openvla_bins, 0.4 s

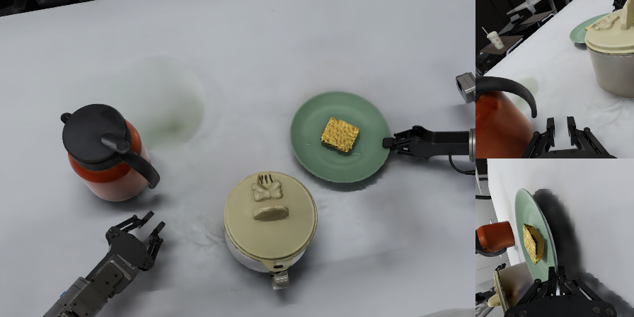R 273 -26 914, -87 0 49, 45 42 79, 3. L -138 105 821, 55 -65 52, 73 68 8, 18. Camera 870, 0 -37 -93

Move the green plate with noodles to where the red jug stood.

128 130 132 128 128 128 0 163 153 116 111 139 164 59
